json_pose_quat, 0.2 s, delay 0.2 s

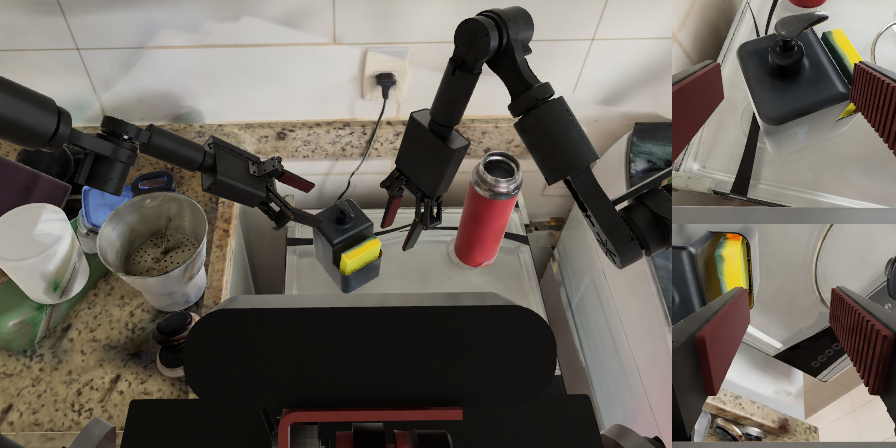R 476 -88 133, -12 22 -97, -81 -58 -3, 49. L 551 59 121, 15 -73 -67, -98 -18 -2, 73. Camera -152 12 941, 63 1 -78, -1 -100 -2
{"right": {"position": [0.476, -0.088, 0.133], "rotation": [0.073, -0.884, 0.450, 0.106], "gripper": 0.049}, "left": {"position": [0.551, 0.059, 0.121], "rotation": [0.253, 0.700, -0.586, 0.321], "gripper": 0.073}}

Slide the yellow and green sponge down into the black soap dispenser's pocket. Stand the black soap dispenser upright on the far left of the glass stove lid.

{"right": {"position": [0.477, -0.089, 0.134], "rotation": [0.073, -0.883, 0.451, 0.106], "gripper": 0.050}, "left": {"position": [0.549, 0.086, 0.147], "rotation": [0.253, 0.697, -0.587, 0.325], "gripper": 0.075}}
